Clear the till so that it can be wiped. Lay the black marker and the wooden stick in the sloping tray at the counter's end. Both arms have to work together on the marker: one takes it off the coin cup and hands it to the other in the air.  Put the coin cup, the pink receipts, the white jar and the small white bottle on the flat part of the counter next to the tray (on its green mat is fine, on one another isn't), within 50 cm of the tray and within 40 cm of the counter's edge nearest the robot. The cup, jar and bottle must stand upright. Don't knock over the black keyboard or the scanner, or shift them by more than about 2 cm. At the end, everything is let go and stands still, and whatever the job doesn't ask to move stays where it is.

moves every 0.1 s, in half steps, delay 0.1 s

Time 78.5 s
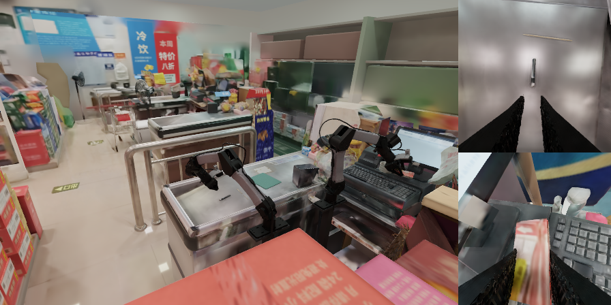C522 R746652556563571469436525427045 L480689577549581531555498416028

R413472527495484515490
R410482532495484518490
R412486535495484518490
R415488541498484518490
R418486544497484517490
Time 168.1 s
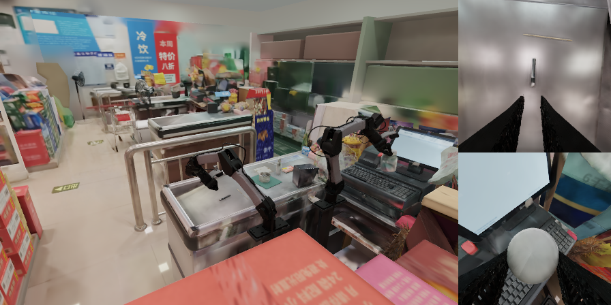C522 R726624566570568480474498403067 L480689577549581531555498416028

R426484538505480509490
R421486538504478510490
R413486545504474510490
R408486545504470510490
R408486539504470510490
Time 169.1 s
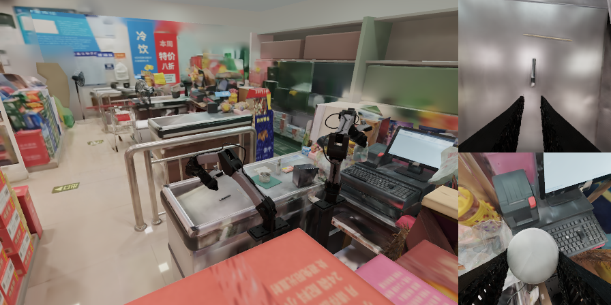C522 R702622593567573514517502402067 L480689577549581531555498416028

R415492514498472507490
R423492509497476506490
R425490504498476504490
R426490503497476503490
R431490502497476503490
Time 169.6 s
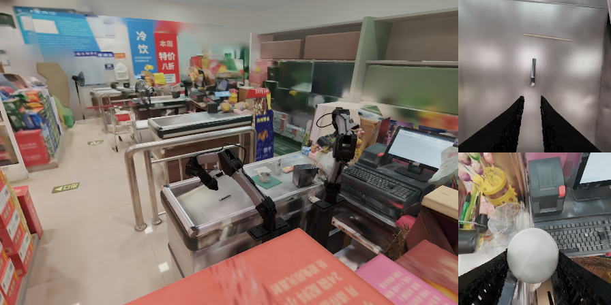C522 R685622604558575532542506410067 L480689577549581531555498416028

R431492499496478501490
R431494499496478501490
R432496500494476500490
R433500502494478500490
R433500502494478497490
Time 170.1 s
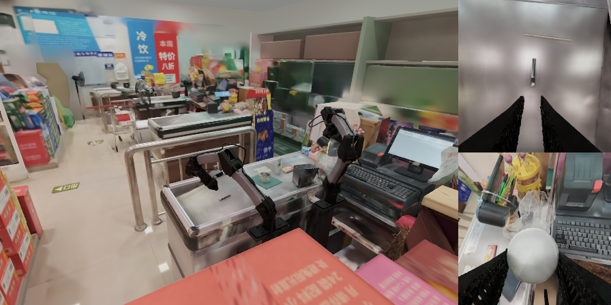C522 R668621611546575547562510422067 L480689577549581531555498416028

R429502503494476497490
R458498493494488497490
R459498491497490497490
R454498494499486496490
R432500498500478497490
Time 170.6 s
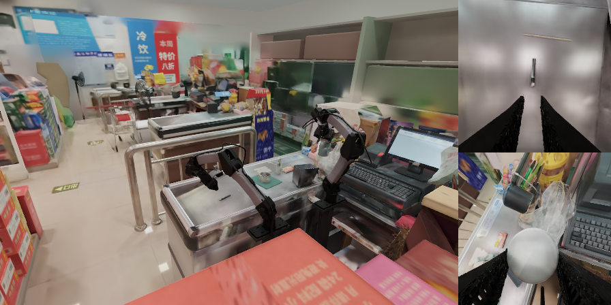C522 R653623615536576554575512435067 L480689577549581531555498416028

R453500497497486497490
R453500500500490497490
R446500501501488499490
R435500503504484499490
R431504502504484499490
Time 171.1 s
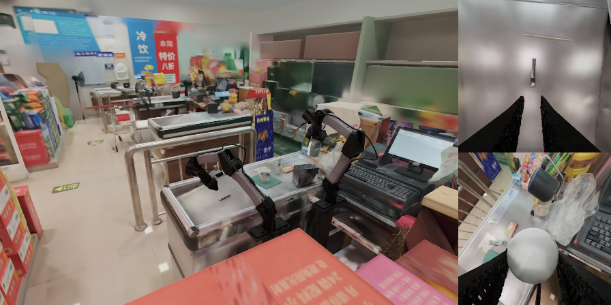C522 R639625616525577559585512448067 L480689577549581531555498416028

R431508502504484499490
R434512499504486499490
R434520496503488497490
R434528493502488496490
R432534492502488496490
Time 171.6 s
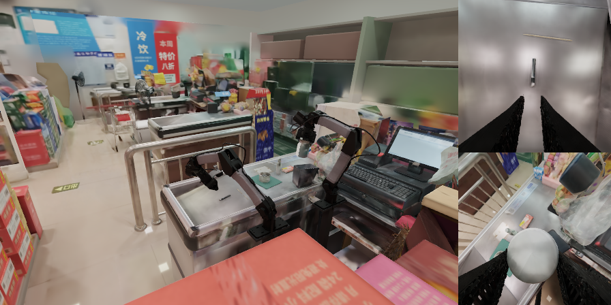C522 R621627617512575564591517463067 L480689577549581531555498416028

R454528494502492496490
R455530493503494494490
R452536490503494494490
R448542488503492494490
R450552487502494493490
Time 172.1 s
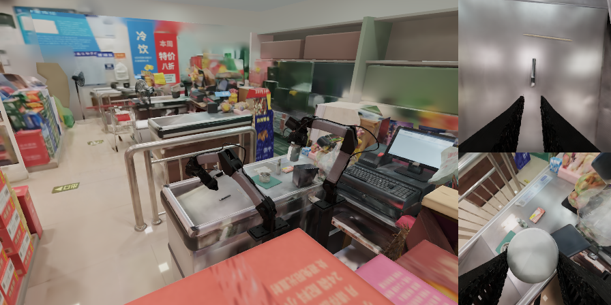C522 R607633615504575566595518474067 L480689577549581531555498416028

R454554486503496492490
R461550487503496492490
R467558485502498490490
R475564485503498489490
R477574481502498487490
